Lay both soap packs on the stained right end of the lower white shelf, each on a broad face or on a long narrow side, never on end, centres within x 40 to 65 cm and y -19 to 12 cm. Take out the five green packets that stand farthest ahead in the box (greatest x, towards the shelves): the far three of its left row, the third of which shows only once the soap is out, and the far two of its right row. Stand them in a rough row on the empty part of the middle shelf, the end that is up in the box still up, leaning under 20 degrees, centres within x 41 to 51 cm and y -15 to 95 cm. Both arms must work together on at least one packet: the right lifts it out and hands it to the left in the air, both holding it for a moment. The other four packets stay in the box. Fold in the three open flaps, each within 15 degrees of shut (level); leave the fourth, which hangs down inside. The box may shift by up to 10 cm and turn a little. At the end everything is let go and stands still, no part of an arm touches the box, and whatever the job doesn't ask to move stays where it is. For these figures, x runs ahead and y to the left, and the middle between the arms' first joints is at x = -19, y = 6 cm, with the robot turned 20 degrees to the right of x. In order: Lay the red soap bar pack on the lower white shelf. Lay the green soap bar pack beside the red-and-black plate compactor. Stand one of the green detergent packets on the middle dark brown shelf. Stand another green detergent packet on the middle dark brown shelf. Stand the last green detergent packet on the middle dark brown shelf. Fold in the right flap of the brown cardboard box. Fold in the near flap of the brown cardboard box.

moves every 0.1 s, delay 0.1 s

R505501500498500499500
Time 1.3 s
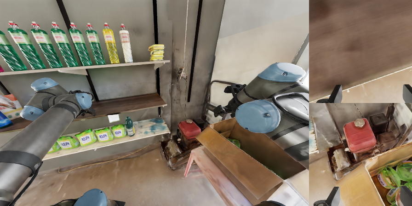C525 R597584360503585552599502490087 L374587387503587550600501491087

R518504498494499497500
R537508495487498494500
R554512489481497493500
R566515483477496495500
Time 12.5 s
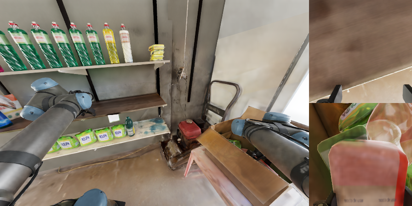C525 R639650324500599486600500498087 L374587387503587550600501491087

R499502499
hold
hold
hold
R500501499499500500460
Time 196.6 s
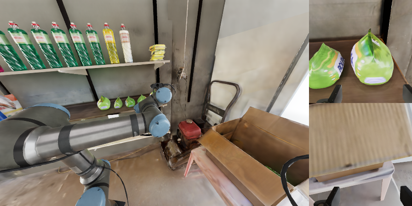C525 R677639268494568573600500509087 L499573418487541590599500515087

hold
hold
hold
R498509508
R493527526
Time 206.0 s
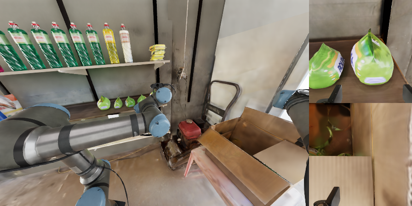C525 R676606327511598515595485529087 L499573418487541590599500515087

R453493488494501515500
R469495491496501510500
R486497496498501504500
R497499499
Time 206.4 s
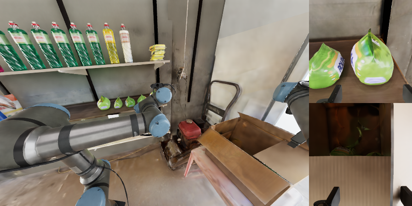C525 R663604324497600509596500529087 L499573418487541590599500515087

hold
hold
hold
R493513501500500503500
R480538501498500507500
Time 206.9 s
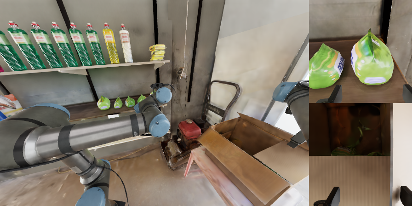C525 R663604324497600509596500528087 L499573418487541590599500515087

R473548501497500508500
R482532500498500505500
R494509500
hold
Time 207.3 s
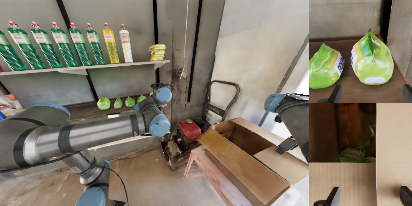C525 R656617324490599507596508528087 L499573418487541590599500515087

hold
hold
R502493502
R507474504502499498500
R514448507505498496500
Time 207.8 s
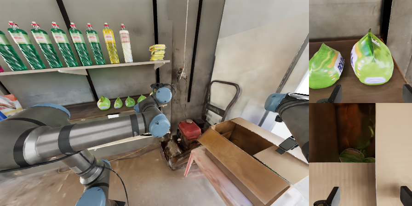C525 R657614325490599508596507529087 L499573418487541590599500515087

R518425506507497494500
R518412503508497494500
R514409499508498494500
R510416495507498494500
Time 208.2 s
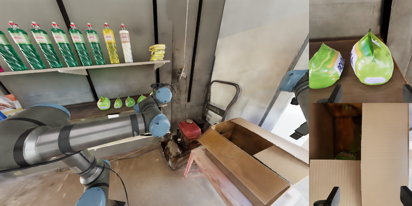C525 R663584326497599517595497532087 L499573418487541590599500515087

R505432493505498494500
R503456494503498496500
R501481497
R501496499
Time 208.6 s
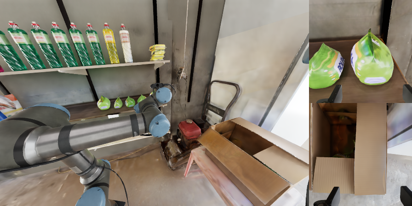C525 R664565324503598522594490534087 L499573418487541590599500515087

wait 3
L502502499500501500500
L509508498499503500500
L520518495498506500500
L532528493497508500500
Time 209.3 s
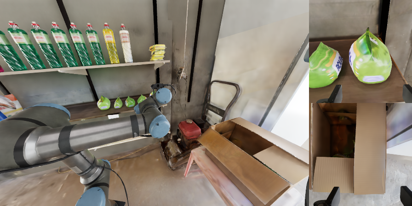C525 R664565324502598522594490534087 L502575417490542590599500511087

L542537489496511500500
L550544485495513500500
L556550479494516500500
L561555474494518500500
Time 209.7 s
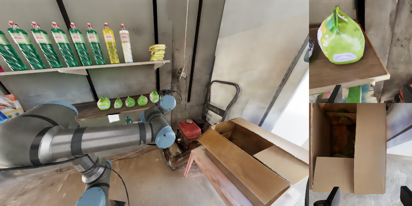C525 R664565324502598522594490534087 L518590412504547588600500496087

L563557469494520500500
L564559463495522500500
L563559457496524500500
L561559451497526500500
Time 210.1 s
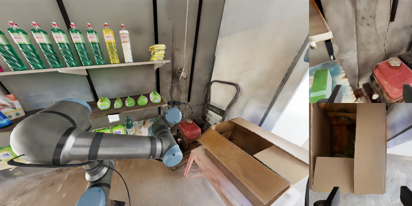C525 R664565324502598522594490534087 L541610399527552581595498469087

L557556447498527500500
L552553443499527499500
L546549440500527499500
L539544439501526498500
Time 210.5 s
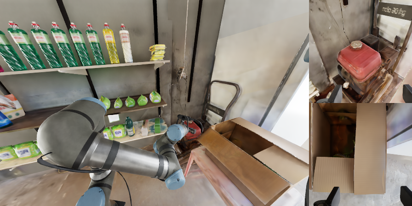C525 R664565324502598522594490534087 L561629379553553566580496439087

L532539439502526498500
L525533440503525497500
L519528442504524497500
L513523446504521497500
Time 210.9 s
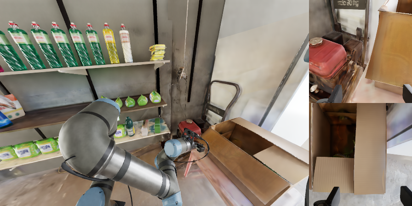C525 R664565324502598522594490534087 L571641357573549548556496417087

L508519452504519497500
L505515459504516498500
L502511466503513498500
L501508474503510498500
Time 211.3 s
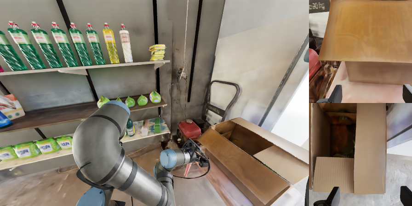C525 R664565324502598522594490534087 L573647342583544533537499407087

L500505485501506498500
L500503494
L500502499
hold
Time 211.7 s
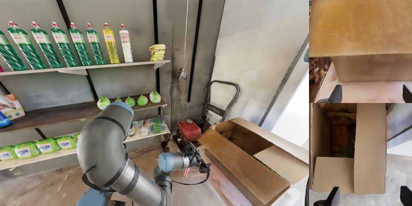C525 R664565324502598522594490534087 L573648338586542529533499405087

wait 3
L511504503
L537512511
L559521520
L555522521
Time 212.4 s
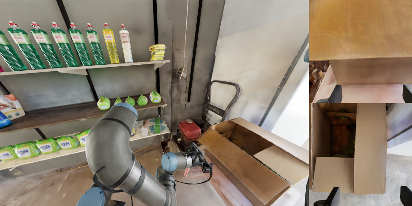C525 R664565324502598522594490534087 L584651341586542529533499405087

L529513512
L508504504
hold
hold
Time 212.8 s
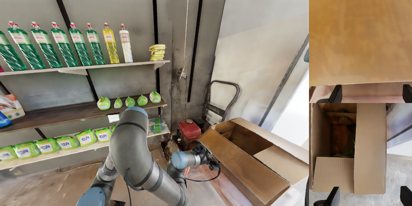C525 R664565324502598522594490534087 L591655344586543529533499405087

hold
L499487500
L494458498
L488432496
L486436495
L492465496
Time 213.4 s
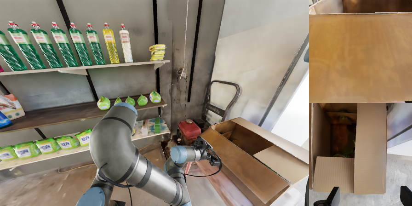C525 R664565324502598522594490534087 L588637343586543529533499405087

L497490498
hold
hold
hold
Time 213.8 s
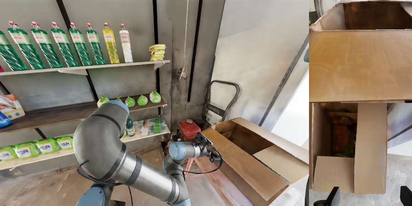C525 R664565324502598522594490534087 L587634343586543529533499405087

hold
L503492500
L508474501
L513450503
L513433504
L510433505
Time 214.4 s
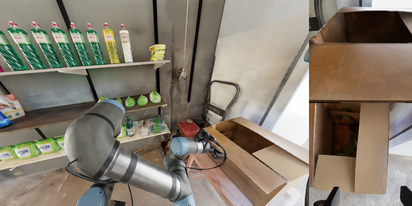C525 R664565324502598522594490534087 L591620343586543529533499405087

L505451504
L502475503
L500493501
hold
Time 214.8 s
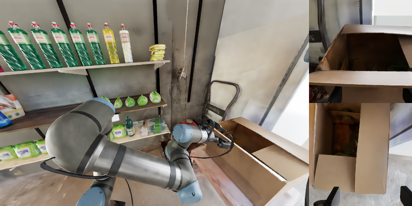C525 R664565324502598522594490534087 L592608344586543529533499405087

hold
hold
L503500501500500501500
L511500502500500503500
L523500505499500506500
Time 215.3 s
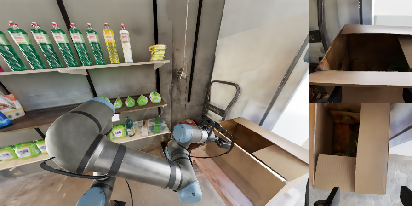C525 R664565324502598522594490534087 L593608344585544529533500405087

L534501507498500508500
L541502510497500510500
L545503511497500512500
L546503513496500514500
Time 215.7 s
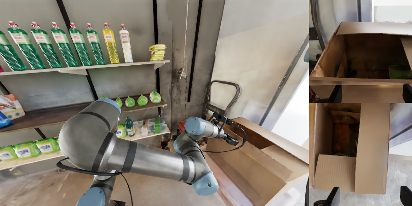C525 R664565324502598522594490534087 L607608347579554528532501405087

L543503514495500514500
L539503515495500514500
L533503515495500514500
L528503514495500514500
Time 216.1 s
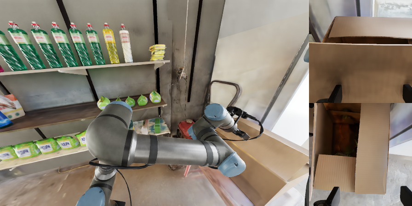C525 R664565324502598522594490534087 L621608352569569524532501405087

L521503513495500512500
L515503511496499510500
L509503508497499507500
L506503505498499505500
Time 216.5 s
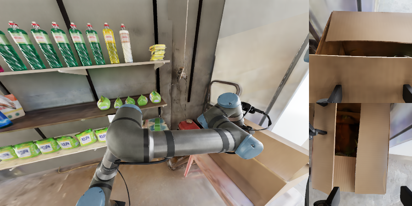C525 R664565324502598522594490534087 L627608356559578521533500405087

L503503503
L501502501
L500502501
L500502501
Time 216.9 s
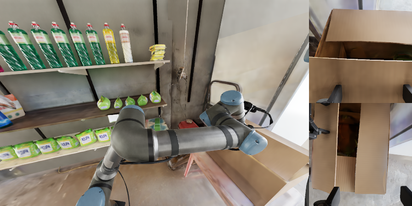C525 R664565324502598522594490534087 L628609357557580520533500406087

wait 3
L504512501
L511533504
L513542505
L508529503
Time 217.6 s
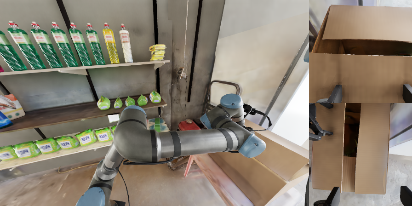C525 R664565324502598522594490534087 L631618358557580520533500406087

L502509500
hold
hold
hold
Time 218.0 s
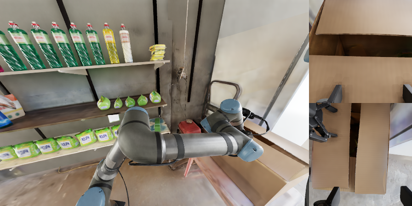C525 R664565324502598522594490534087 L632620358557580520533500406087

L496495498500500499500
L485480493501501496500
L469461485503501493500
L453444479504501490500
L442440477504500488500
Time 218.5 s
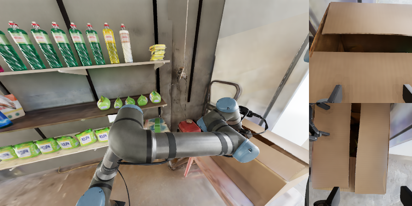C525 R664565324502598522594490534087 L622610354562575522532501405087

L435444478504500487500
L436452479504500488500
L444464483503500490500
L463478489502500494500
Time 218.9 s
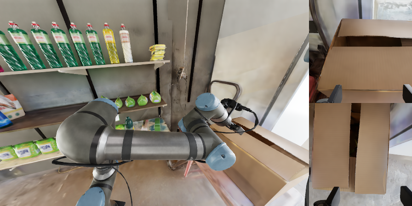C525 R664565324502598522594490534087 L600592347572564525532500405087

L482489496501500497500
L496496499
hold
hold
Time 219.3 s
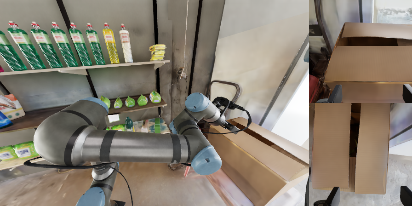C525 R664565324502598522594490534087 L595590345574562525532500405087

hold
hold
hold
hold
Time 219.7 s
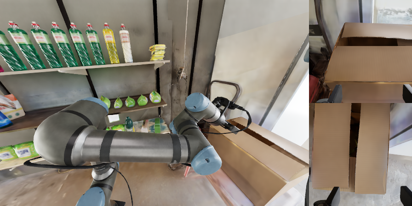C525 R664565324502598522594490534087 L595590345574562525532500405087

hold
hold
hold
hold
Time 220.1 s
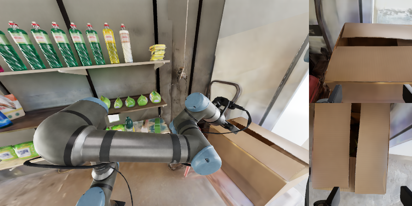C525 R664565324502598522594490534087 L595590345574562525532500405087

hold
hold
hold
hold
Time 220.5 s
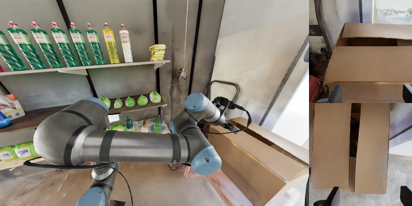C525 R664565324502598522594490534087 L595590345574562525532500405087

done
